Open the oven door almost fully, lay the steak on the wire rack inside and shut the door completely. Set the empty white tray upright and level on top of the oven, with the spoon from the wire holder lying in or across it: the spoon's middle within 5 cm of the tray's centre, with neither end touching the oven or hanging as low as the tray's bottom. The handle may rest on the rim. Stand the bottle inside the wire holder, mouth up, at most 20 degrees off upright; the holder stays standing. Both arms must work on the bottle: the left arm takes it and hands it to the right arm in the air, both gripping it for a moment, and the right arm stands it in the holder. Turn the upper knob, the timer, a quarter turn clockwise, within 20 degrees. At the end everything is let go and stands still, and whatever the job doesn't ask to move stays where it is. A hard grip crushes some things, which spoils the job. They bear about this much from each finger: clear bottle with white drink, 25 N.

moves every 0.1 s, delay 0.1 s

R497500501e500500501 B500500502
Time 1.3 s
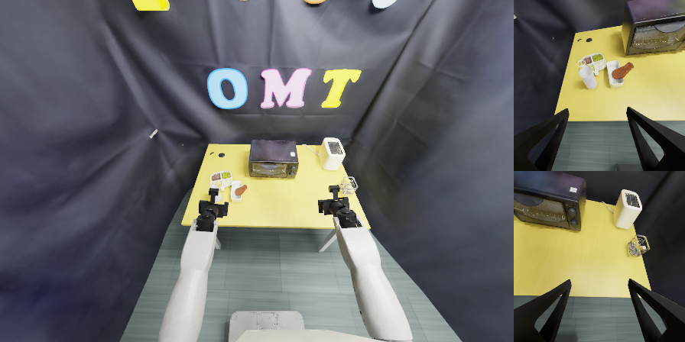C549 R588684365512561578598483499089e577655214 L443687364495561579599513496089e448655212 E500549

R488500504500497501500e501500503
R474500509500492502500e501500507
R461499515501489502500e502499512
R451496518501486502500e502499517
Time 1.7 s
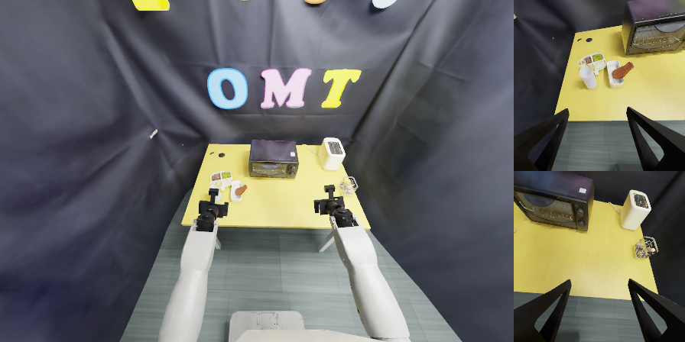C549 R577685367504562579599485507089e576654217 L443687364495561579599513496089e448655212 E500549

R441496519501483503500e503499520
R435495518501481502500e504498523
R429496515501479502500e505497525
R425497510500477501500e505496527
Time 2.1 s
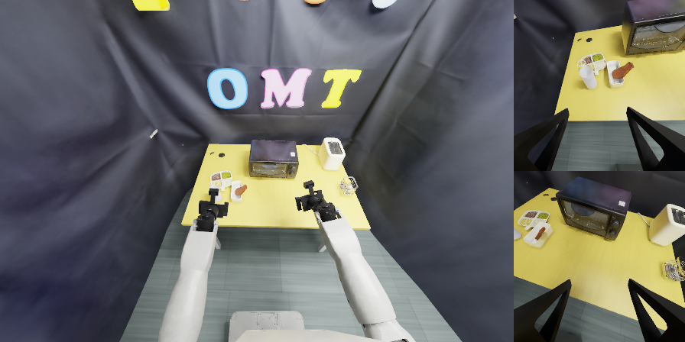C549 R548684373479561576594490534089e577654225 L443687364495561579599513496089e448655212 E500549

R424499505499476500500e506495529
R424501499499475500500e506494531
R426503493499474499500e507493531
R432507487498473497500e507492532
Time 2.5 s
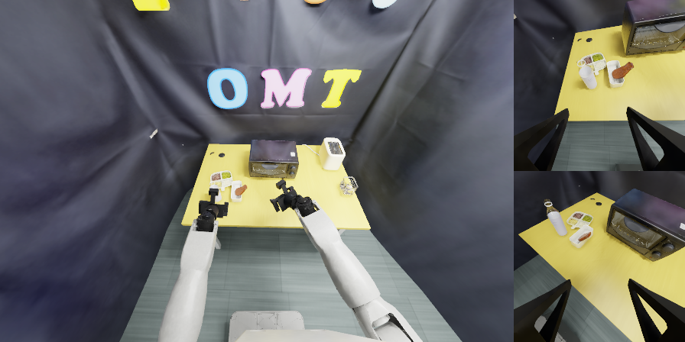C549 R518685372455562564578493562089e578652234 L443687364495561579599513496089e448655212 E500549

R440511480496473496500e507491532
R448513476496474495500e508490532
R458516473496475494500e509489531
R469521470495475492500e509488530
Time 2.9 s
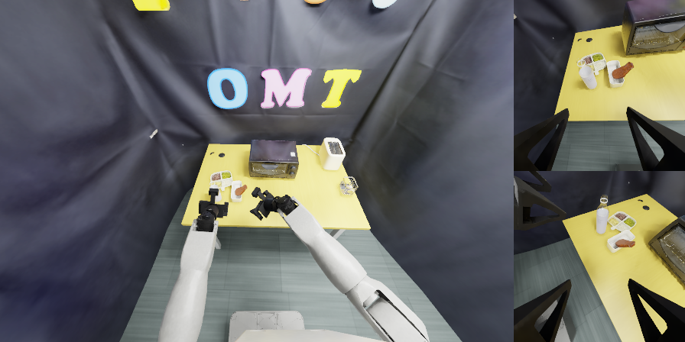C549 R490691360437567538548495588089e580649246 L443687364495561579599513496089e448655212 E500549

R480524470495476491500e509487529
R490525472494478491500e509487528
R500525473494480490500e509487526
R508524476495482489500e509487523
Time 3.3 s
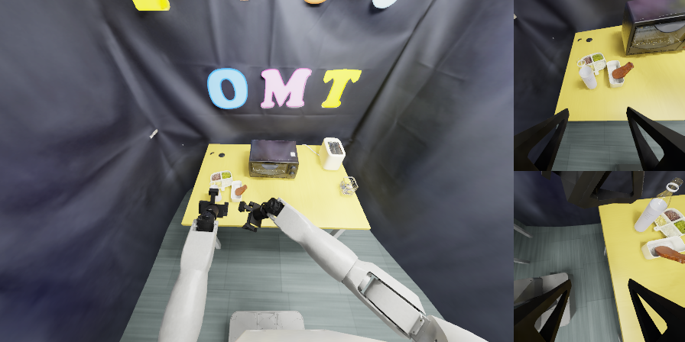C549 R480701344436577509514501599089e582645256 L443687364495561579599513496089e448655212 E500549

R513523478495483490500e509487521
R517521481494485490500e508488519
R521519486495488490500e508489517
R521515490496490492500e507490514
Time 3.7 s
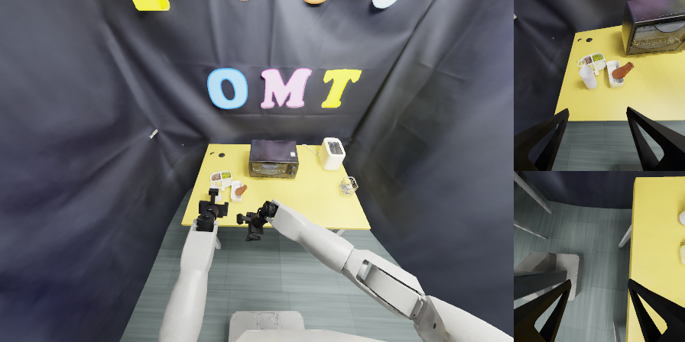C549 R483711332450585486490510599089e585640264 L443687364495561579599513496089e448655212 E500549

R519512492497492493500e507492511
R517509495498495494500e506494508
R512505498499497497500e504496504
R507502501e503498502
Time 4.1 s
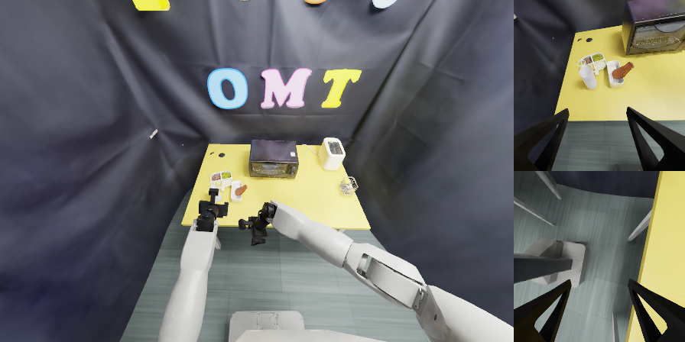C549 R488715329456588479482514597089e586638268 L443687364495561579599513496089e448655212 E500549

R505502501
R504501500
R504501500
R504501500
R503501499
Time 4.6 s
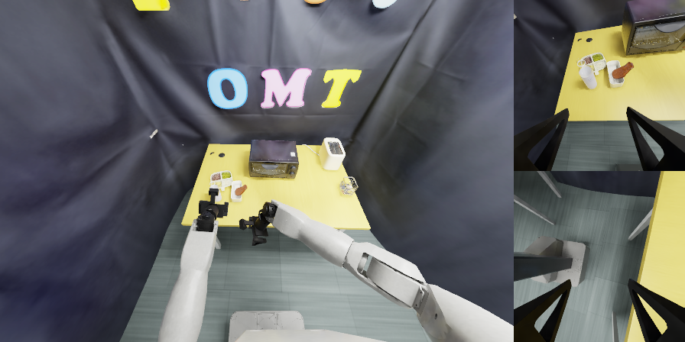C549 R489715330457588479482514597089e587637268 L443687364495561579599513496089e448655212 E500549

R502501500
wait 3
B505501500
B510501500
B515501500
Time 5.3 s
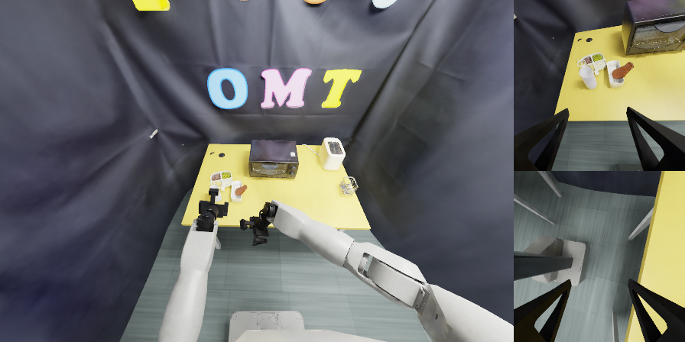C549 R489715330457588479482515597089e587637269 L443687364495561579599513496089e448655213 E500549

B518502500
B519502500
B520503500
B520503500
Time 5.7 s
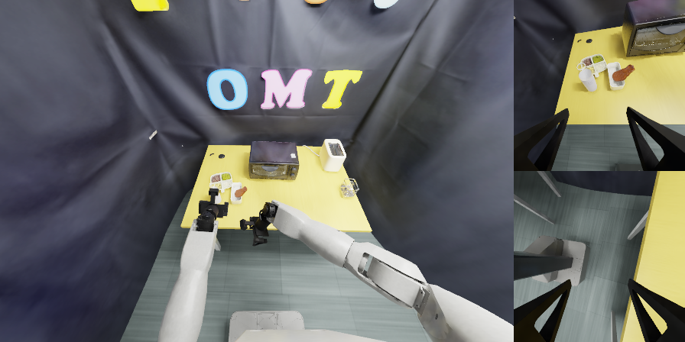C548 R495717329457588479481515597089e593639268 L449688363494561579599513497089e454656212 E500549

B520503500
B520503500
B519503500
B519503500
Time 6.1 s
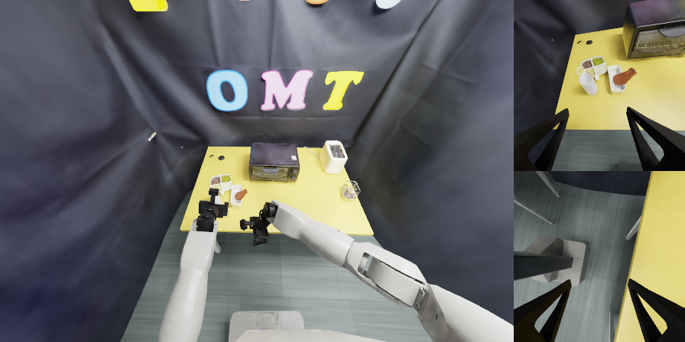C549 R495714327457588479481515597089e593636267 L448686361494561579599513497089e454654210 E500549

B519503500
B520503500
B520503500
B520503500
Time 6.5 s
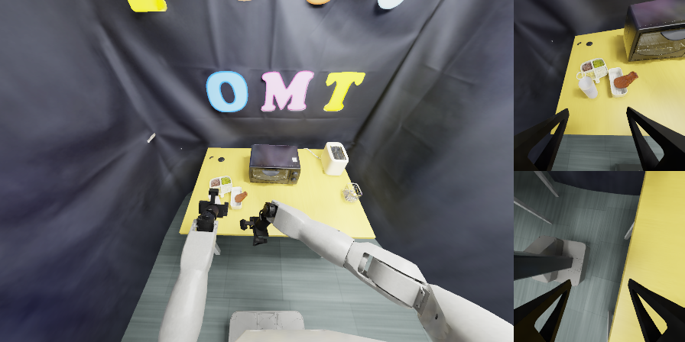C548 R494712327458588478480515597089e592634267 L447684361494561579599513498089e454652210 E500549

B520503500
B520504500
B519504500
B519504500
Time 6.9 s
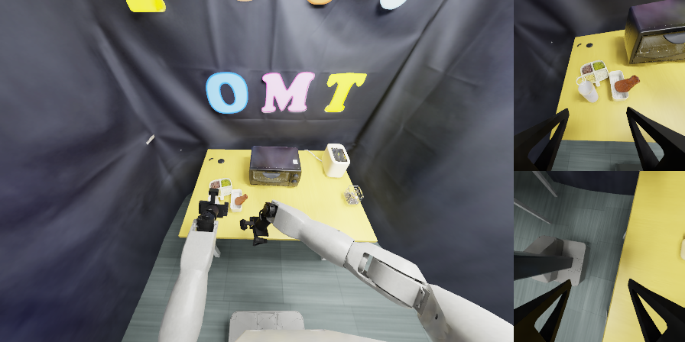C548 R493715326457588479483515597089e590637264 L447687361496561579599513495089e451655209 E500549

B519503500
B520503500
B520503500
B520503500
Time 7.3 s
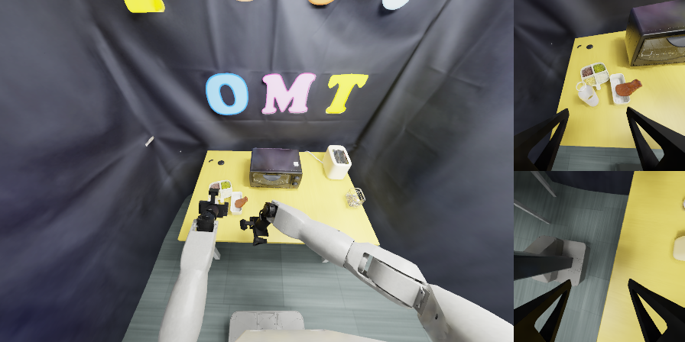C548 R493713329458588478480515597089e592635270 L446684362493561579599513498089e454652211 E500549

B520503500
B520503500
B520503500
B519503500
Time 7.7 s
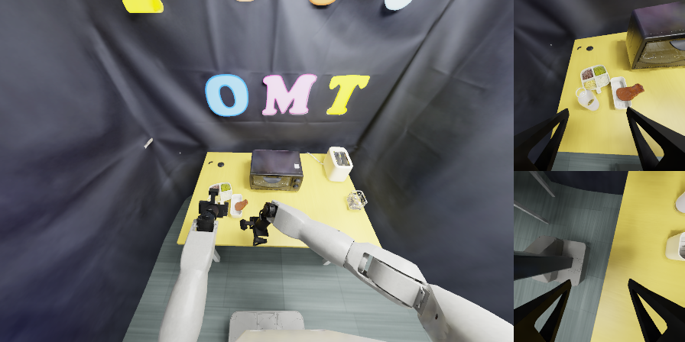C548 R491714332457588478481515597089e589636271 L444685366494561579599513497089e450653214 E500549

B519503500
B519503500
B519503500
B520503500
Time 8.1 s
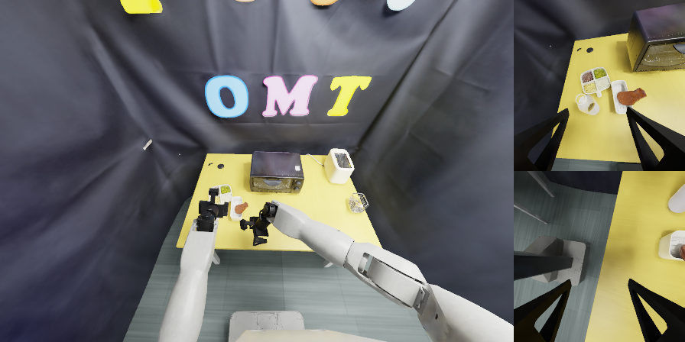C549 R496719323457588479482515597089e594641262 L450690357495561579599513496089e455658206 E500549

B520503500
B520504501
B520504500
B520504500
